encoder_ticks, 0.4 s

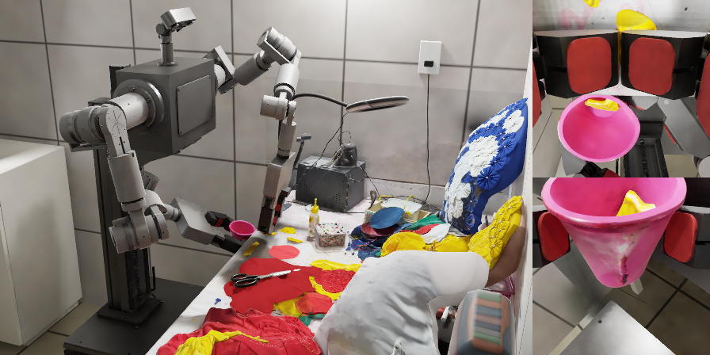R joints -78 89 138 100 129 82 100, 196 121 -53, 52 68 -51, 67 -70 -25, 56. L joints -35 108 -153 82 36 64 -78, 304 97 -5, -17 -2 -98, -2 -100 2, 1. Camera 939 -1679 890, -32 88 -34, 94 34 0
1161,3055,3619,3188,3520,2975,3189,56,1653,3280,307,2981,2456,2779,1163,1

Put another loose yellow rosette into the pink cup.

1161,3055,3619,3188,3520,2975,3189,45,1634,3271,304,3035,2457,2761,1137,0
